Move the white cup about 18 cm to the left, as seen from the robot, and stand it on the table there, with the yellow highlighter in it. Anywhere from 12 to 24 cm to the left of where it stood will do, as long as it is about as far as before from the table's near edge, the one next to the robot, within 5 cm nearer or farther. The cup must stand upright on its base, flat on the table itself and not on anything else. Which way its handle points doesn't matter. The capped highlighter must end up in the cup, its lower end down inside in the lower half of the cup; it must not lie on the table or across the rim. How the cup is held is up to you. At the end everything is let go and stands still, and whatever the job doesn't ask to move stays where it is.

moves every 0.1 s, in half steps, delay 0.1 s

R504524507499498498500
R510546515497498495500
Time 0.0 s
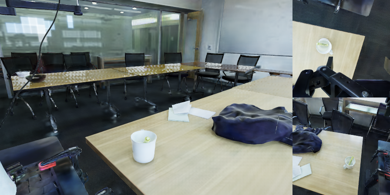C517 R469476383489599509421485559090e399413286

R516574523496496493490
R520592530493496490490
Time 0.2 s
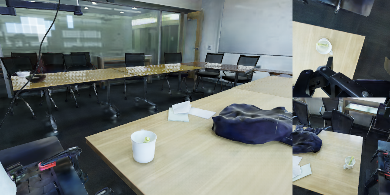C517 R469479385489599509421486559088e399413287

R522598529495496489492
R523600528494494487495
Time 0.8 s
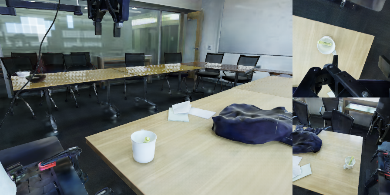C517 R473499391494600504418492557074e404409294

R525596522494496487495
R525596522494496487494
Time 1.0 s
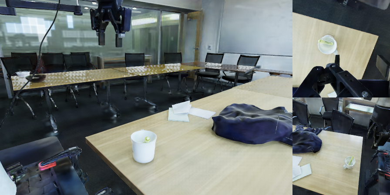C517 R474506392496600503417495556068e407408298

R523598520494498487494
R523596520494498487495
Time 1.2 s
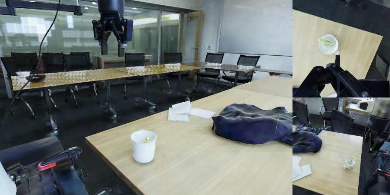C517 R476514395498600501416498555062e410407303

R524596518494498487495
R526596516494498487495
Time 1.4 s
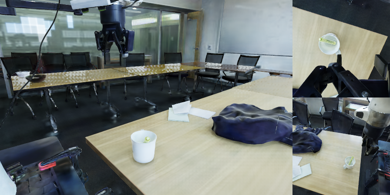C517 R477521396501600499416501554061e414406307

R527596515495498489495
R526598514495498489494
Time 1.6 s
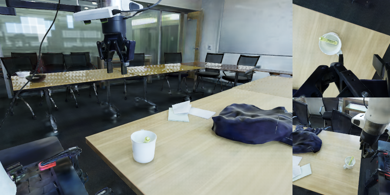C517 R478528398503600498415504553057e417406312

R526598514495498489494
R525598512495498489495
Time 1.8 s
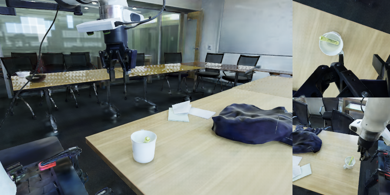C517 R480535399505600496415506552050e422406317

R525598512495498489494
R524600510495498489494
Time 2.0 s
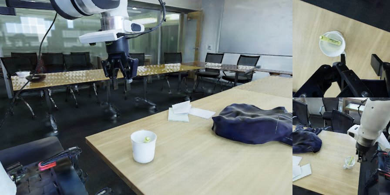C517 R482543399508600495414509551050e426406322

R524598510496498491494
R521592510497498492494
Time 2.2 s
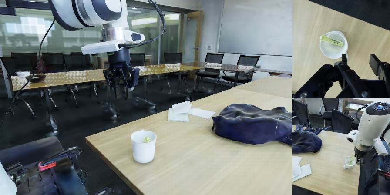C517 R483548399510599493414512550045e430407326

R519580511497500492495
R519566511500500493495
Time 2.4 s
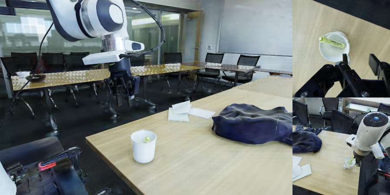C517 R483556399512599491414515549039e435409332

R519554511501500494500
R520542508
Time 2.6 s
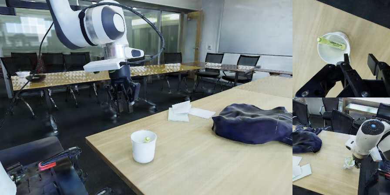C517 R484560400513599491414516548039e438411335

R519532507501500494500
R516526506
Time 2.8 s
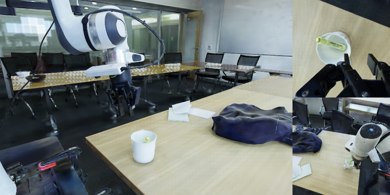C517 R485564400514599491414517548039e441412338

R513522505
R511520505
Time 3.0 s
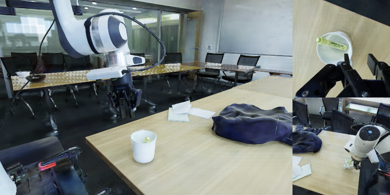C517 R485565400514598490414517548039e442413339

R511520505501500497500
R511520505
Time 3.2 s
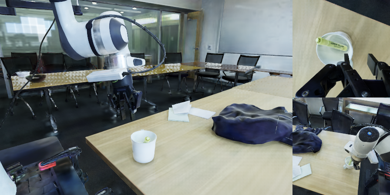C517 R486567399515598490414518548039e444414340

R509516506
R507510507
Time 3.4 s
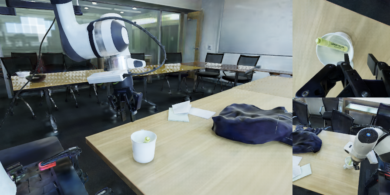C517 R486568399515598490414518548039e445414341

R506504506
R506500506
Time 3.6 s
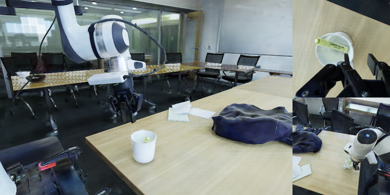C517 R486569399515598489414518548039e445415341

R506500506
R505500504
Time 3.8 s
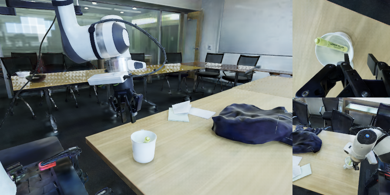C517 R486569400515598490414518548039e445415342

R504500502
hold
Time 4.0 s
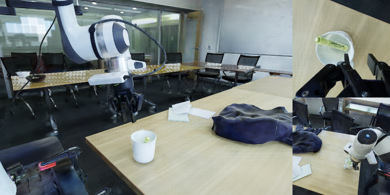C517 R487569400516598490414518548039e445415342

hold
hold
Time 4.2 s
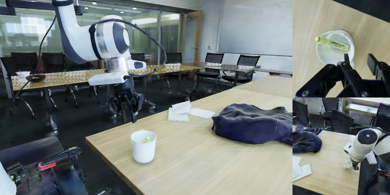C517 R487569400516598491414518548039e445415342

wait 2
R506522501
R511544502
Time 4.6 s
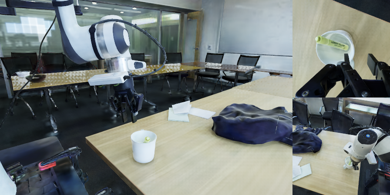C517 R487569400516598491414518548039e446415342

R513562501
R516570502
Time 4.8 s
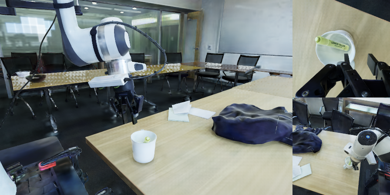C517 R488572400516598491414519548039e447416343

R514566503
R513552505
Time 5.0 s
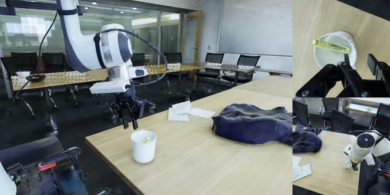C517 R489578399516598491414518548039e450419347

R512542507
R510530508
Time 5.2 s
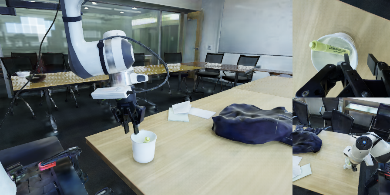C517 R489581399515598491414518548039e452422350

R509524506
R508522504
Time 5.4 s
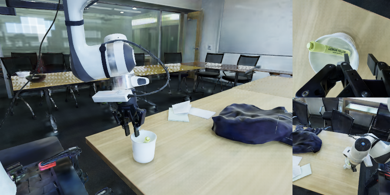C517 R490583399515598491414518548039e453423352

R507520503
R507516503
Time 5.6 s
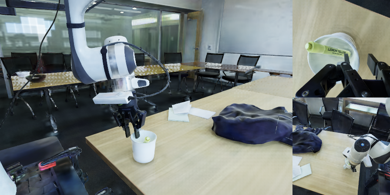C517 R490585399516598491414518548039e454424353

R507514503
R507514503
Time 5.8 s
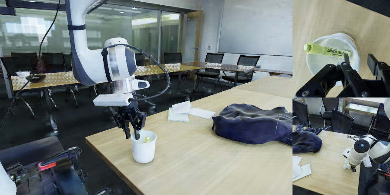C517 R490586399515598491414518548039e454425353

R507510503501500497489
R505506504501500497489
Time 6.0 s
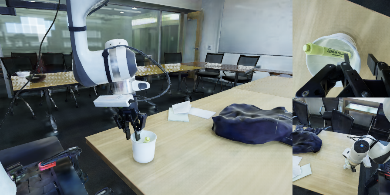C517 R490587399516598491414518548037e455426354

R502502503499500498491
R502500503
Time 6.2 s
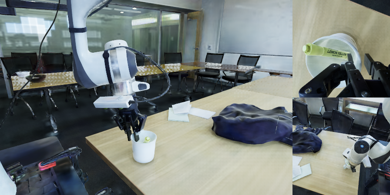C517 R490587399516598491414519548027e455426355

R504500502
hold
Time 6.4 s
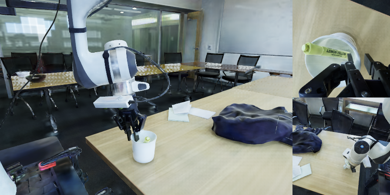C517 R490587400516598491414519548027e455426355

hold
hold
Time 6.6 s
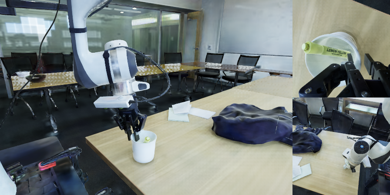C517 R491587400516598491414519548027e455426355

hold
hold
R501498497500502500473
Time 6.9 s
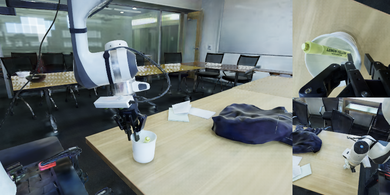C517 R491587400516598491414519548027e455426355

R501498497500502500473
R501498497500500500476
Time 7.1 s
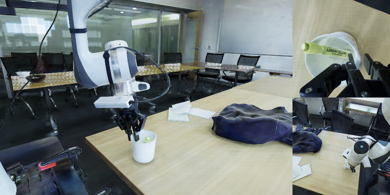C517 R491587400516598491414519548014e455426355

R501498497500500500486
R499498498500500500493
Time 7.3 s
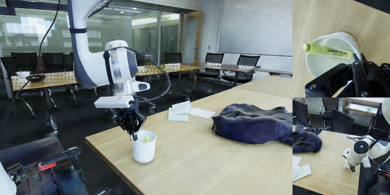C517 R491587400517598491414519548007e455426355

R499498498500500500494
R499498498500500500494
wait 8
R497486499
R497472502
R490458510
R482444520
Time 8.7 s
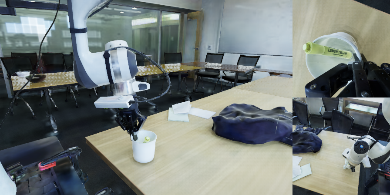C517 R491587400517598491415519548007e454426355

R484448516
R488458508
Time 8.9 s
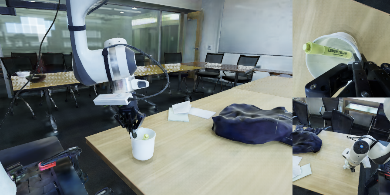C517 R489584402517598491415519549007e453424354

R494470499
R497480495
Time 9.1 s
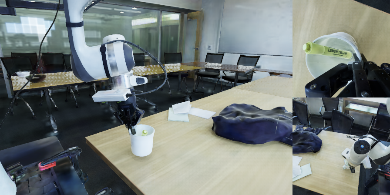C517 R489582402517598491415520549007e452423353

R498484497
R499486498
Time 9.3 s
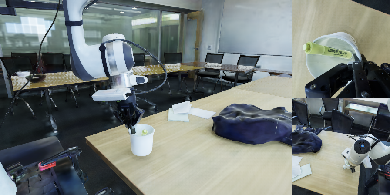C517 R489582402517598491415519549007e452423352

R498488501
R498492501
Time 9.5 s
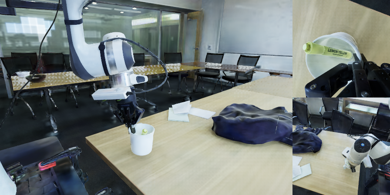C517 R489581402516598491414519548007e452422351

R498496501
hold
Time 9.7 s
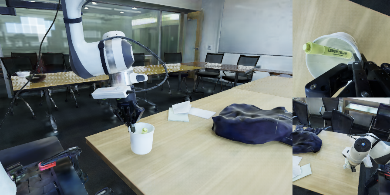C517 R489580402517598491414519548007e451422351

hold
hold
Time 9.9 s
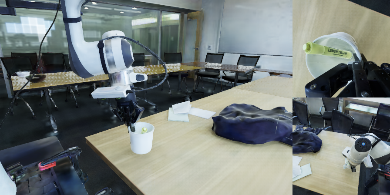C517 R488580402516598491414519548007e451421350

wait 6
R488500515
R479496529
R459492550
R447488567
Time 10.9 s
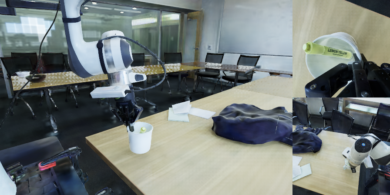C517 R486580404516598491414518548007e450421351

R458488560
R454490565
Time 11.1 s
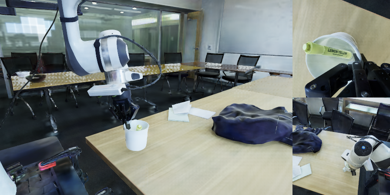C517 R482579409515598491413518547007e449421352

R454492567
R452494571
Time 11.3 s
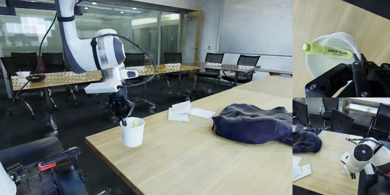C517 R478578412516598491413518547007e447421353

R446500577
R441508581
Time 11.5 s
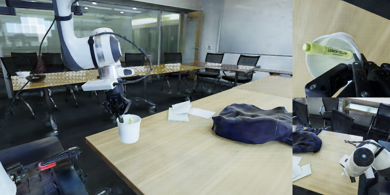C517 R474576417516598491413518547007e446421354

R443516580
R448530574
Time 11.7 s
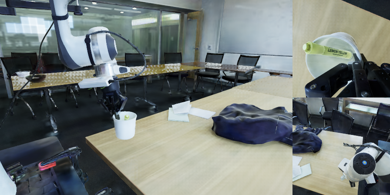C517 R469576422516598491413518546007e444422356

R458540567
R466544557
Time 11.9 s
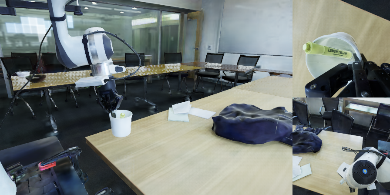C517 R466576426516598492413518546007e443423358

R475542548
R484544537
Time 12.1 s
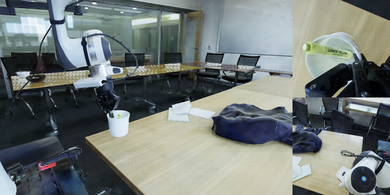C517 R463579430516598491413518546007e443425361

R490542528
R495540521
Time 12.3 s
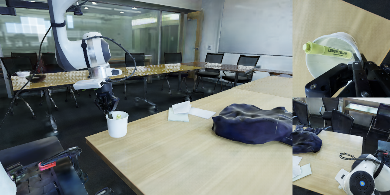C517 R462581431516598491413518547007e443427363

R498538518
R500536517
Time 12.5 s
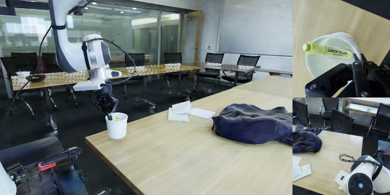C517 R461583431515598491413518547007e444428364

R501532519
R502532518
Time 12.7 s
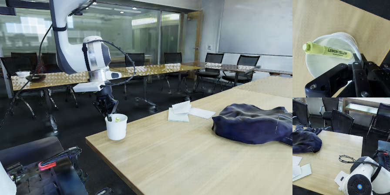C517 R461584432515598490414518547007e444429365

R503534515
R505530514
